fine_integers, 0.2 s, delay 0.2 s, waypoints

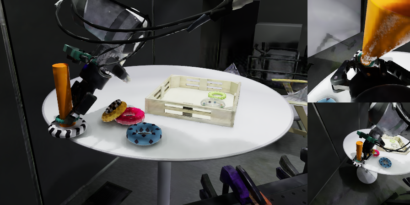R 554 392 47, -14 64 -75, 98 18 -4, 64. Camera -159 380 366, 88 -30 -38, -32 -95 1
55364,39160,4685,-16216,-19105,-5700,6369

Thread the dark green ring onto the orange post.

55802,39591,3953,-16134,-19189,-6033,8029
